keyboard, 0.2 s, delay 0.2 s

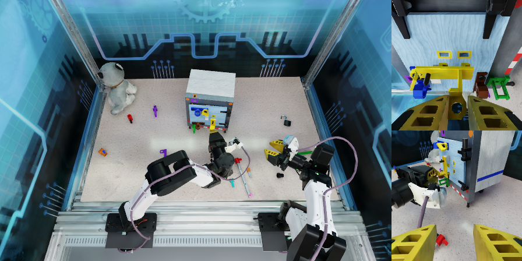R 275 799 394, -75 21 63, 65 1 76, 33. L 58 845 489, -25 0 97, 1 100 0, 17. Camera 984, -1 86 51, 100 1 0

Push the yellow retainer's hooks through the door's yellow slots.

L> d2 w5 x17
